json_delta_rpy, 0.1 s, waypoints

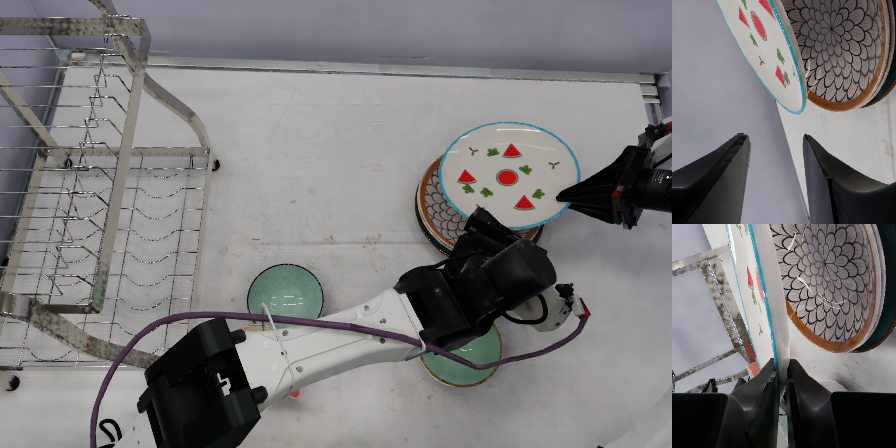R 416 -313 144, 43 73 -53, -30 -44 -85, 6. L 341 -168 179, 72 -42 -55, -50 24 -84, 39. Camera -9 25 908, 43 0 -90, 3 -100 1

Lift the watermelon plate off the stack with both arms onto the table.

{"right": {"position": {"x": 0.1, "y": -0.1, "z": 0.0}, "rotation": {"roll": 0.3, "pitch": -0.5, "yaw": 0.1}, "grip": 0.00}, "left": {"position": {"x": 0.4, "y": -2.1, "z": -3.7}, "rotation": {"roll": -0.1, "pitch": -0.2, "yaw": -0.4}, "grip": 0.44}}
